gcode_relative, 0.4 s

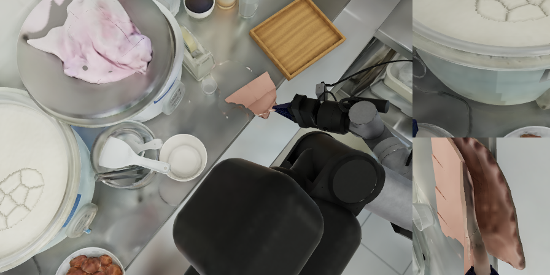R 147 -413 50, 79 8 -61, -61 5 -79, 9. L 346 404 300, 76 -33 -57, -41 -91 -2, 103. Camera 117 -4 1072, 14 -19 -97, -80 -60 0

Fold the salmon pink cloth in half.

T1 G91 G1 X-3.2 Y0.6 Z-12.2 A-1.9 B2.9 C1.1 S0.0
